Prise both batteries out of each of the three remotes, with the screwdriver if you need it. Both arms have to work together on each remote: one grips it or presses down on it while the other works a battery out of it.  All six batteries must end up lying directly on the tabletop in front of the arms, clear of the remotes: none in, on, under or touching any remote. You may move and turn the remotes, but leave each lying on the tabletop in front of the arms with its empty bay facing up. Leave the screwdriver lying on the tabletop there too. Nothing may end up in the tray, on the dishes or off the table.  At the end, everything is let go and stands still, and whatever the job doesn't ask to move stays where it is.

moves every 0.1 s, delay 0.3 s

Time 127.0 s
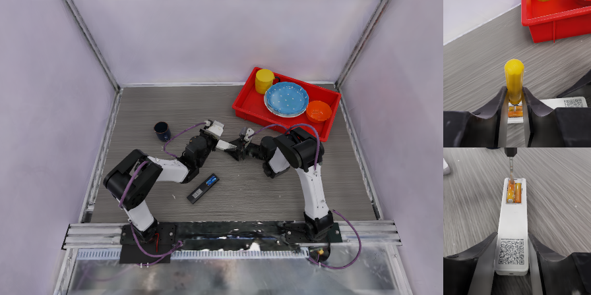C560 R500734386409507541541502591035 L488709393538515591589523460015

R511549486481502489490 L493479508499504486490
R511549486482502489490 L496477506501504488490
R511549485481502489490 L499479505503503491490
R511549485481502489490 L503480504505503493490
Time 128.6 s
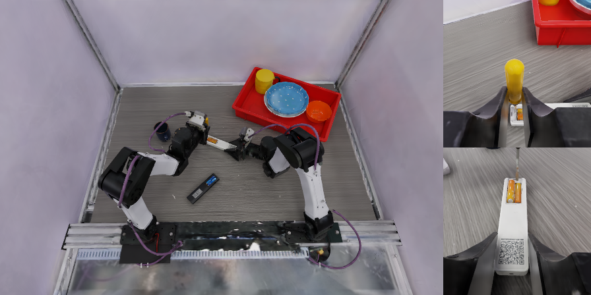C560 R500734386409507541541502591035 L481710399543516589590501456015

R511549486482502489490 L500495500
R511549486482502489490 L500496500
R511549485481502489490 L500497500
R511549485481502489490 L500497500
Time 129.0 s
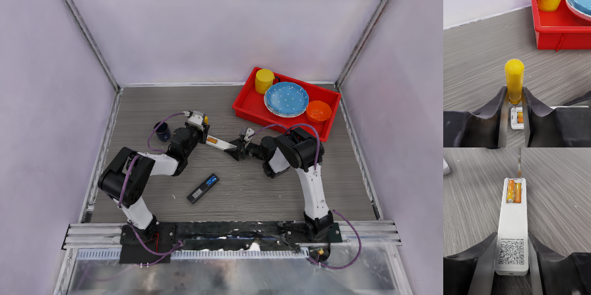C560 R500734386409507541541502591035 L481708399543513589590500456015

R511549486482502489490 L500498500
R511549485481502489490 L500498500
R511549485481502489490 L500498500
R511549485481502489490 L500498500
R511549486481502489490 L500498500
R511549486482502489490
R511549485481502489490
R511549485481502489490
R511549485481502489490
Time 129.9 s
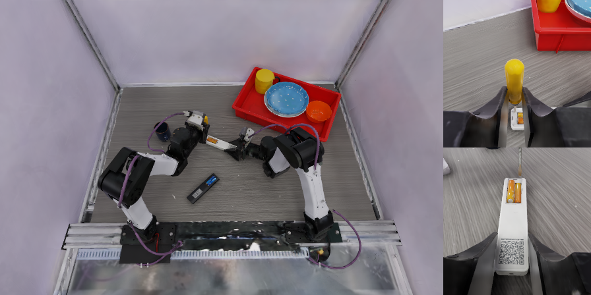C560 R500734386409507541541502591035 L481708399543512589590500456015

R511549485481502489490
R511549485481502489490 L500504500
R511549485482502489490 L500507500
R511549485481502489490 L500508500
R511549486481502489490 L500509500
R511549486482502489490 L499518499497499502490
R511549485481502489490 L498526497494499503490
R511549485481502489490 L498535494491500505490
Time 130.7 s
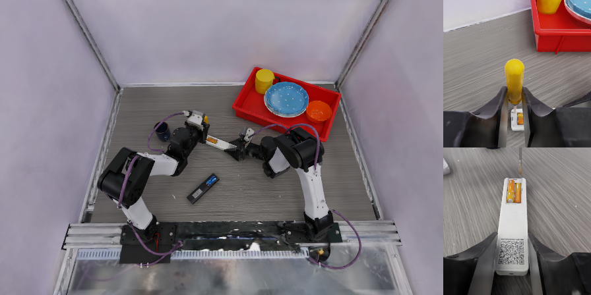C560 R500734386409507541541502591035 L481707399543512589590500456015

R511549485481502489490 L499542492488501506490
R511549485482502489490 L501539491488502505490
R511549485481502489490 L502535491489502504490
R511549486482502489490 L503533491490502503490
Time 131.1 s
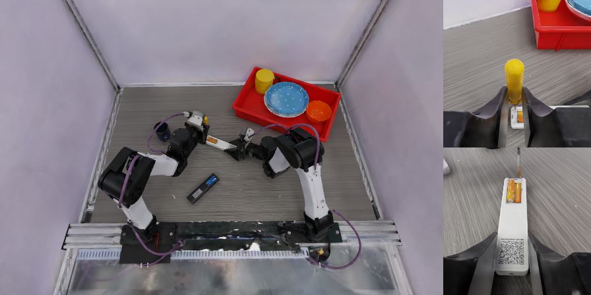C560 R500734386409507541541502591035 L480709399543513589590500456015

R511549486482502489490 L504533491489503503490
R511549485482502489490 L505533490489503503490
R511549485481502489490 L506533490489504503490
R511549486481502489490 L508533489489504502490
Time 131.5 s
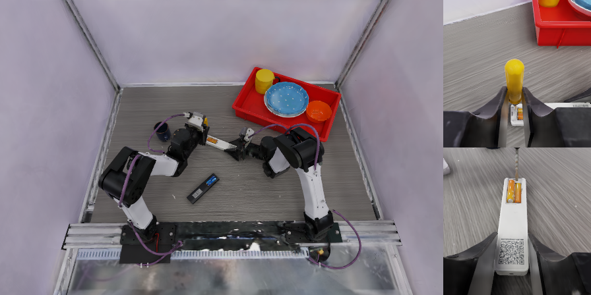C560 R500734386409507541541502591035 L480710398543514589590500456015

R511549486482502489490 L508533488489505502490
R511549485481502489490 L509533488489505502490
R511549485481502489490 L509533488489505503490
R511549485481502489490 L510533488489505502490
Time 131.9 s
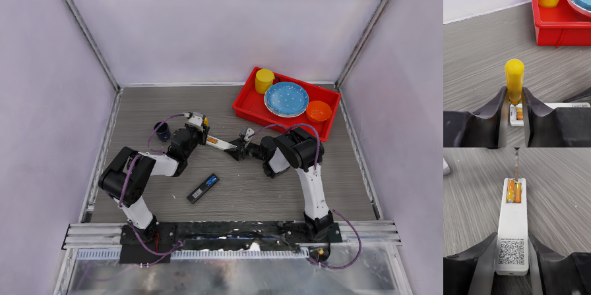C560 R500734386409507541541502591035 L480710398543515589590499456015

R511549485482502489490 L510533488489506502490
R511549485481502489490 L511533487489506502490
R511549486481502489490 L512534486488507501490
R511549486482502489490 L510540485488506503490
R511549485481502489490 L508546484487505504490
R511549485481502489490 L507550484487504505490
R511549485482502489490 L506551483486504505490
R511549485482502489490 L506548484487504505490
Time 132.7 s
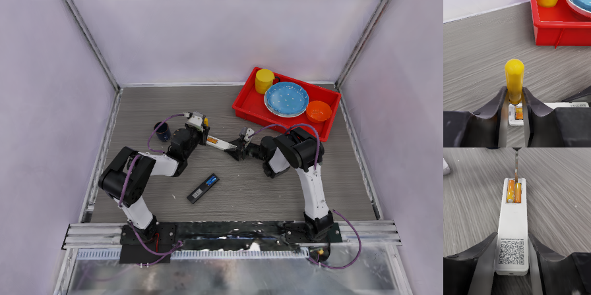C560 R500734386409507541541502591035 L481710398544515589590498456015

R511549485482502489490 L504548485486503506490
R511549485482502489490 L501549485486502507490
R511549485482502489490 L498550486485501508490
R511549486482502489490 L496551487485500509490
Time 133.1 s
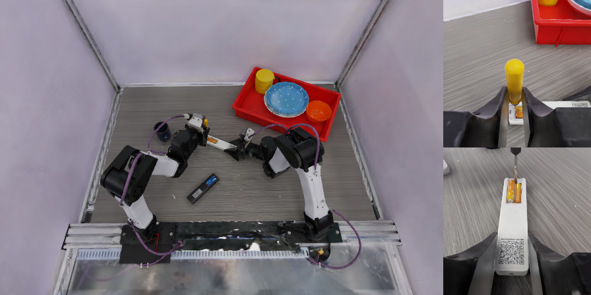C560 R501734386409507541541502591035 L481712398544514589590498456015

R511548486482502489490 L494552488485499510490
R511548486482502489490 L494552487485500510490
R511549485482502489490 L495552487485500510490
R511549485482502489490 L495551487485500510490
R511549485482502489490 L496551487485500509490
R511549486482502489490 L495551487485500510490
R511548486482502489490 L495551487485500510490
R510548486482502489490 L495550487485500509490
R511549485482502489490 L495550487485500509490
R511549485482502489490 L495550487485500509490
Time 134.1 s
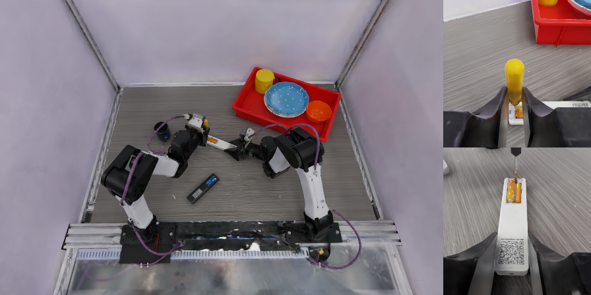C560 R501734386409507541542502591035 L481712398544514589590498456015

R511549485482502489490 L495549486485500509490
R511549486482502489490 L495549486485500510490
R510548486482502489490 L495549486485500510490
R511549486482502489490 L488549488482499504490
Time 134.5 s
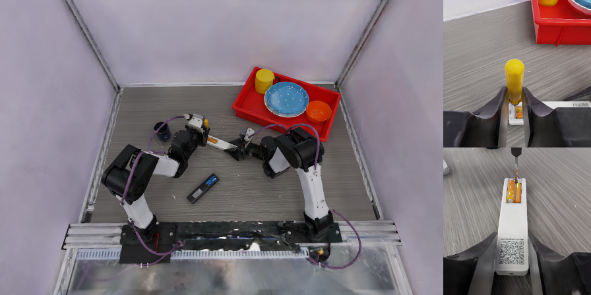C560 R501734386409507541542502591035 L481712398544514589590498456015

R511549485482502489490 L481548491480498497490
R511549485482502489490 L477548493478498491490
R511549485482502489490 L475549494476498487490
R511549485482502489490 L476551494474497486490
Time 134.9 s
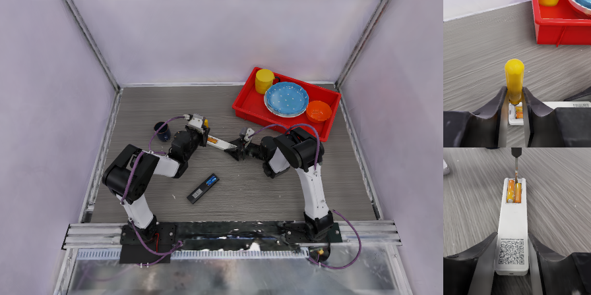C560 R501734386409507541542502591035 L481713398543514589590498457015

R511549486482502489490 L475552495473497485490
R510548486482502489490 L475552496473496484490
R510548486482502489490 L475552496473496483490
R511549485482502489490 L476548498475496482490
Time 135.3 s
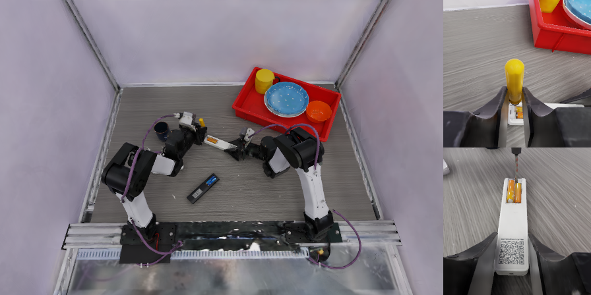C560 R501734386409507541542502591035 L477713400546512588588479457015

R511550485481502489490 L477543500477496481490
R511549485481502489490 L483532501482497486490
R511549485482502489490 L488520502489498491490
R511550485481502489490 L489503504495498497490
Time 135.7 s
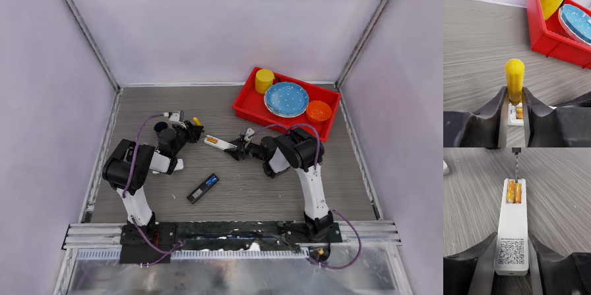C560 R501734386409507541542502591035 L472715402549510587580456460015

R511549485481502489490 L489490507500498498490
R510549486482502489490 L489482507502498503490
R511549485481502489490 L490473507505498508490
R511549485481502489490 L496462505509498516490
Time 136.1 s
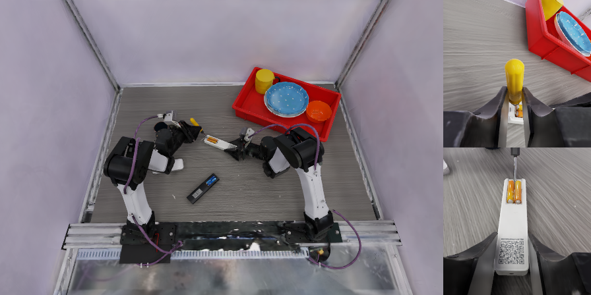C560 R501734386409507541542502591035 L470717402550511586574443464015

R511550485481502489490 L502451504514498521490
R511549485481502489490 L494438501515494523490
R511549486482502489490 L483429498515490522490
R511549485481502489490 L474423495514487520490
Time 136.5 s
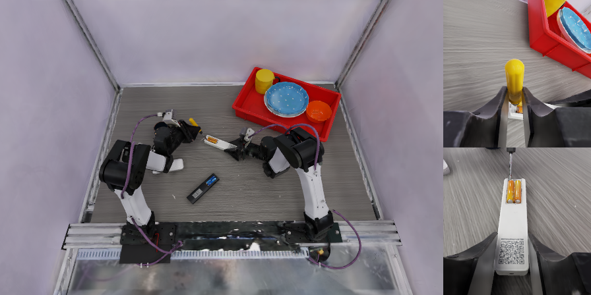C560 R501734386409507541541502591035 L469715401549515586577446465015

R511549486482502489490 L468419495513485518490
R511549485481502489490 L467422494511484518490
R511549485482502489490 L467427492509483518490
R511549485481502489490 L467430489508483518490
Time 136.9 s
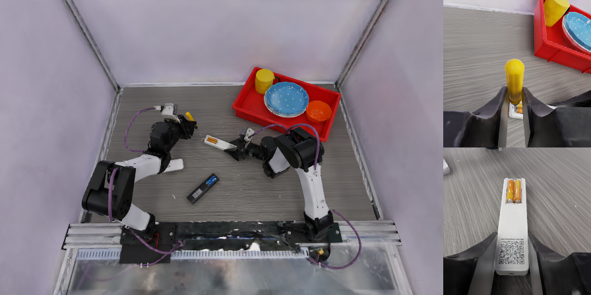C560 R501734386409507541541502591035 L467702398542516589586463466015

R511549486482502489490 L467430487508483518490
R511549486482502489490 L465428486508483518490
R511549486482502489490 L464425485509483518490
R511549485482502489490 L473442489508488513490
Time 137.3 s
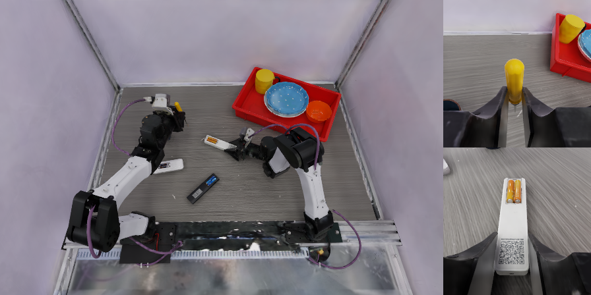C560 R501734386409507541541502591035 L458682396527513595595479476015

R511549485482502489490 L482460492506492509490
R511549486482502489490 L490476496505496505490
R511549486482502489490 L495480498504497503490
R511549486482502489490 L498475500506498501490
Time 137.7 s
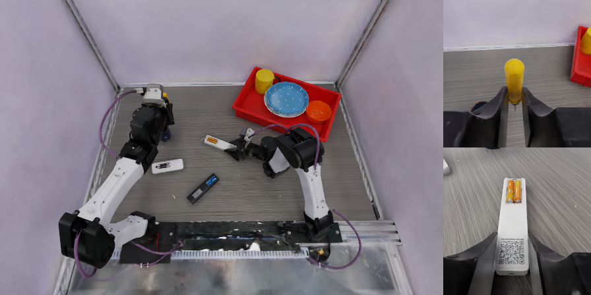C560 R501734386409507541541502591035 L449665392510511599599496490015

R511549485482502489490 L498473500507499501490
R511549485481502489490 L499473500508500500490
R511549486482502489490 L499478500507500500490
R511549486482502489490 L500485500505500499490
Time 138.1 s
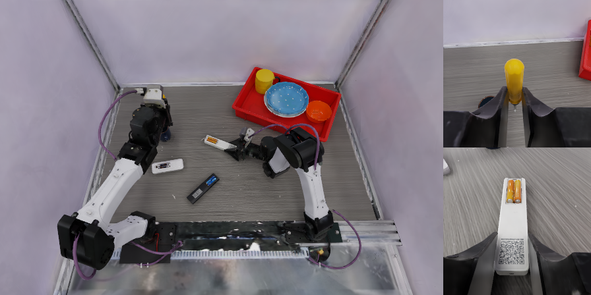C560 R501734386409507541541502591035 L447666391507514599600500493015

R511549485482502489490 L500488500504500499490
R511549485482502489490 L501491500503500499490
R511549485482502489490 L501495500
R511549486482502489490
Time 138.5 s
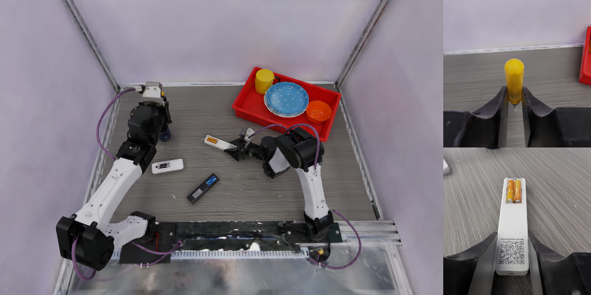C560 R501734386409507541541502591035 L447662391507510599600501493015

R511549486482502489490
R511549486482502489490
R511549486482502489490
R511549486482502489490
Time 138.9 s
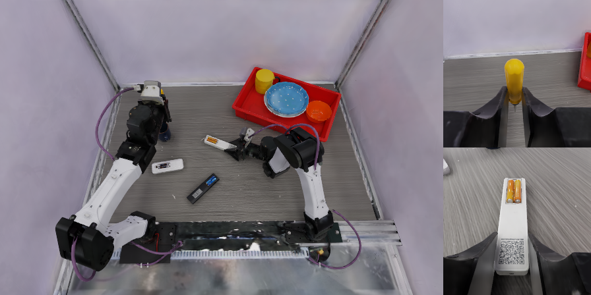C560 R501734386409507541541502591035 L447659391507507600600501493015

R511549485482502489490
R511549485482502489490
R511549485482502489490
R511549486482502489490
R511549486482502489490
R511549486482502489490
R511549485482502489490
R511549486482502489490
R508537489486502492490
R505524493491501494490
R503513496495501497490
R500502499499500500490
R500494499499497499490
R500486499499495499490
R499478498499492499490
R498470496499489499490
R489468486501485500490
R481465478503482501490
R473470469505480502490
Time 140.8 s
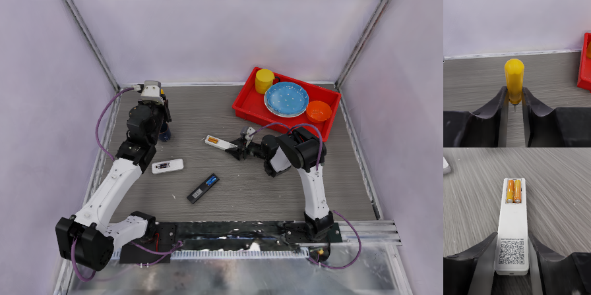C560 R502734386409509540540504591035 L447659391507507600600501493015

R470475463506480502490
R466480458506479503490
R469483459506479503490
R476484467506483503490
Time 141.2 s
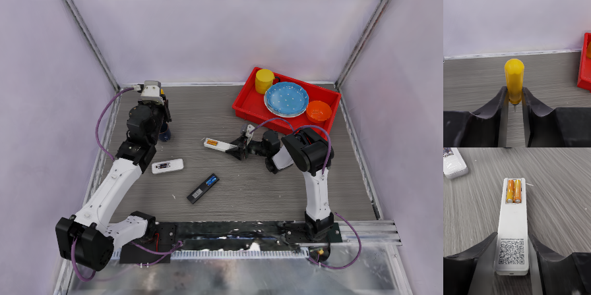C560 R500730382405512530531508595035 L447659391507507600600501493015

R482490475506487503490
R486495481506491503490
R487498484506492503490
R489498487506493503490
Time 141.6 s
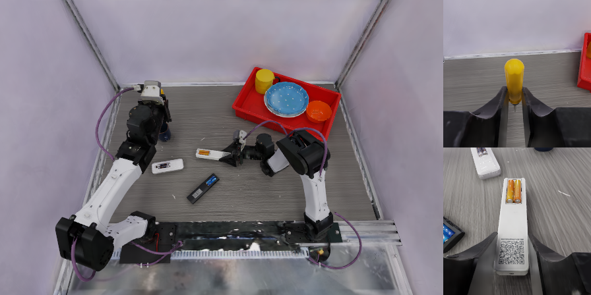C560 R493730372402511516517508598035 L447659391507507600600501493015

R491498490506494503490
R492496492507494503490
R492496493507494503490
R492498492506494503490
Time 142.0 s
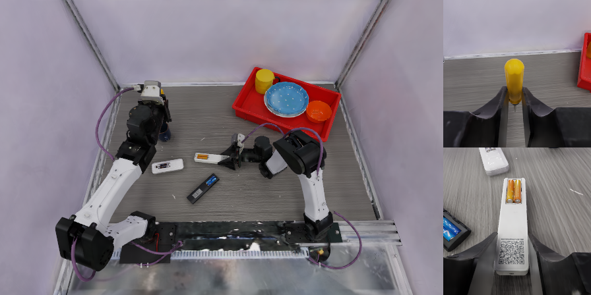C560 R492733369401511513514508599035 L447659391507507600600501493015

R492500492505495503490
R492501493505495502490
R492500493504495501490
R492500493502495501490
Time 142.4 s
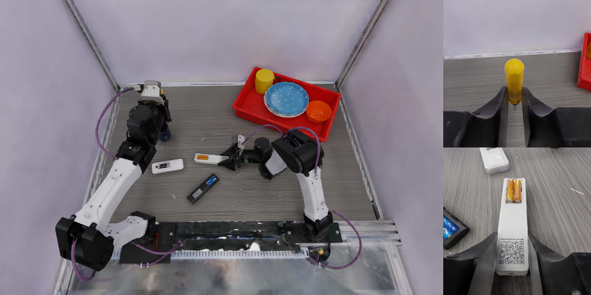C560 R492734369401510513513507599035 L447659391507507600600501493015

R493499493502495500490
R492499493502495500490
R492499493501495500490
R492499493501496500490
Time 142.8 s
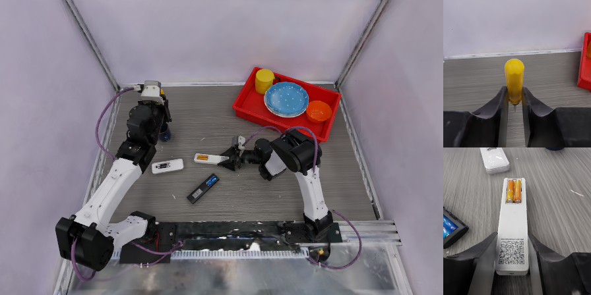C560 R492734369401508512513504599035 L447659391507507599600501493015

R493499493501496500490
R494499494501496500490
R497499497
hold
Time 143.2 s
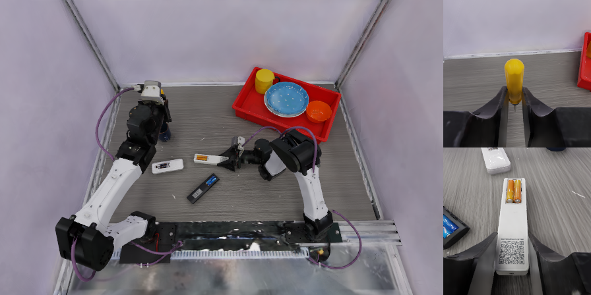C560 R491734369401508511512503599035 L447659391507507599600501493015

hold
R501499502
hold
R501499502
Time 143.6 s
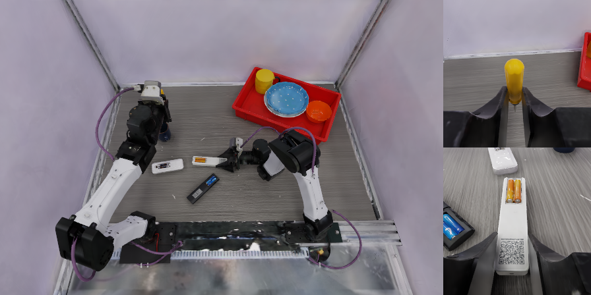C560 R490734367401508508508503600035 L447659391507507599600501493015

R501499502
hold
R501499502
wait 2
R500499501500501501520
R500499500500501500520
R500499500500501501518
R500498501
R500498501
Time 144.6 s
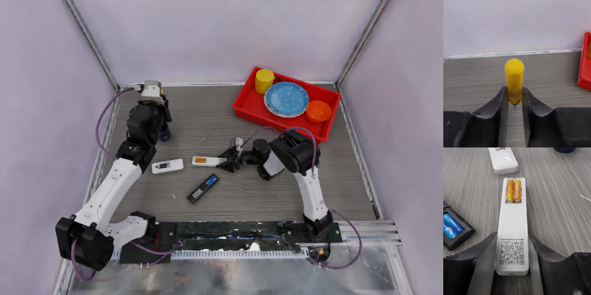C560 R489734367401508508508503600036 L447659391507507599600501493015

hold
hold
R501483501
R501466501
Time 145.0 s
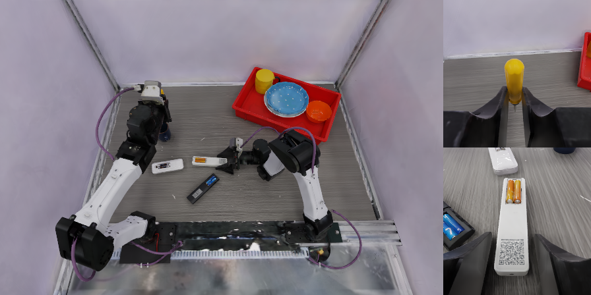C560 R489734367401508508508502600054 L447659391507507599600501493015

R501459501496505498500
R501456500494510496500
R501471499489517494500
R501490496484521491500
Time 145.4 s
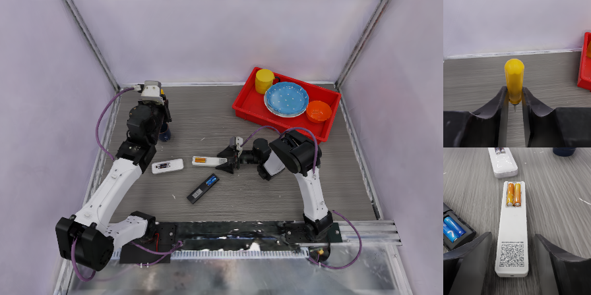C560 R489730367401507508508502600054 L447659391507507599600501493015

R501503494480524489522
R502506495480526488522
R504504497482528489515
R505505497483529489500
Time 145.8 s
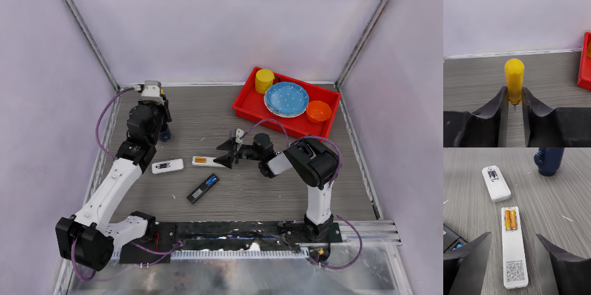C560 R489718368402508518518504598054 L447659391507507599600501493015

R506508496482530489500
R507511495482530489500
R508510495483530489500
R507507495484530489500
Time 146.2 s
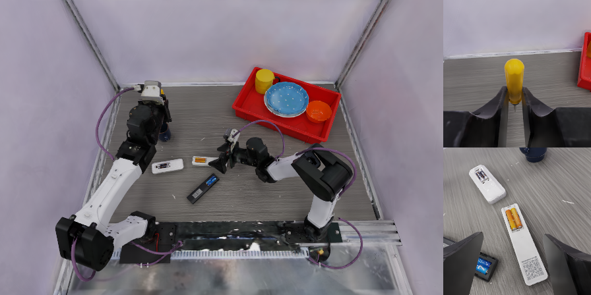C560 R487717365410521539543518589076 L447659391507507599600501493015

R506502497485530490500
R505498497486530491500
R506498496487531491500
R508500494487531490500
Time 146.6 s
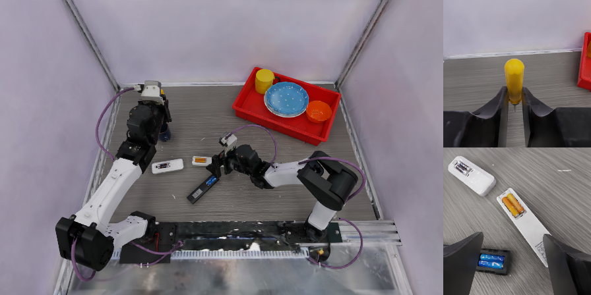C560 R486721362425538554564526572076 L447659391507507599600501493015

R509501493487531490500
R511502493486530489500
R513507492486530488500
R514513490485530486500
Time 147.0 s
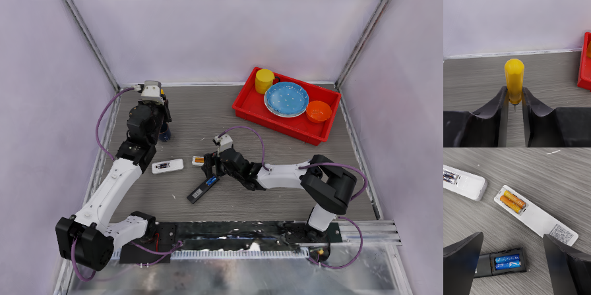C560 R484721359440549563580528554076 L447659391507507599600501493015

R516516487484530485500
R518515485484530485500
R520512485485530485500
R521511484486529484500
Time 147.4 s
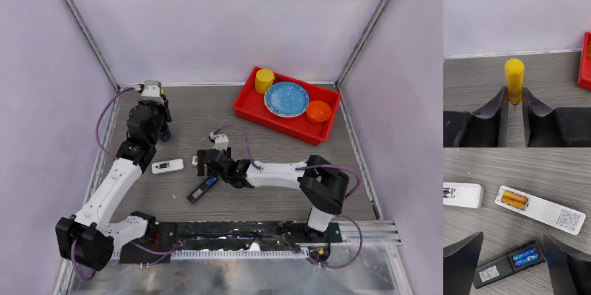C560 R481719357461561569592530525076 L447659391507507599600501493015

R522510484486529483500
R524510483486528483500
R527508486490521485500
R529507486491520484500
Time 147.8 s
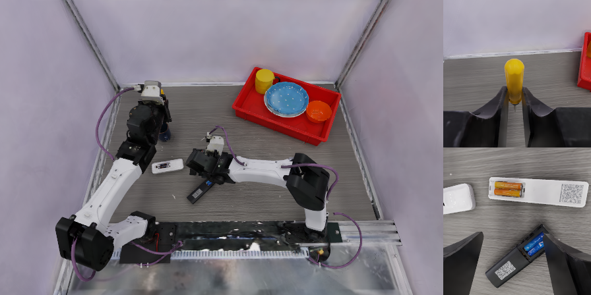C560 R478721354482574565597526497076 L447659391507507599600501493015

R527506486490520484500
R520503488492517486500
R521506488491516486500
R526509486489516485500
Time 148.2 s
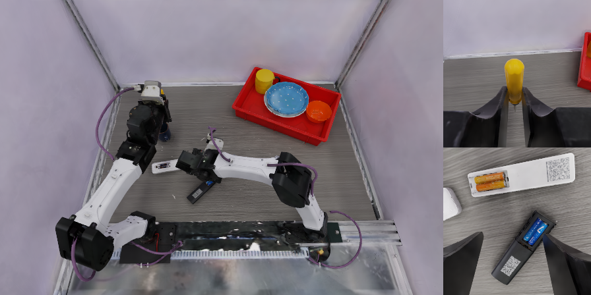C560 R479723352501582557595517474076 L447659391507507599600501493015

R523507487489515487500
R522505489491511488500
R525502489493507489500
R523498491496504491500
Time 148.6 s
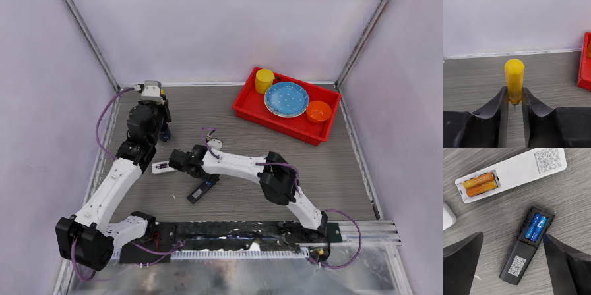C560 R479725351513585551591511460076 L447659391507507599600501493015

R520496493497502492500
R518496494498501493500
R518496495498500492500
R516496495498500493500
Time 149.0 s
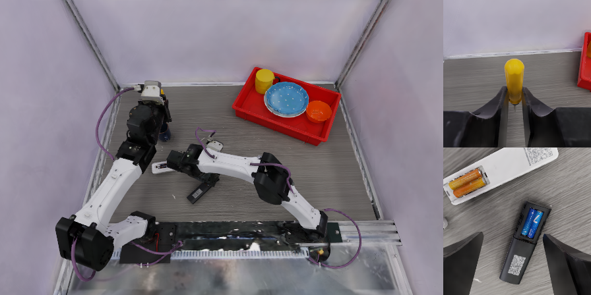C560 R479727349519587545588506452076 L447659391507507599600501493015

R513496496498500494500
R509496498499500496500
R505496500
R502498501
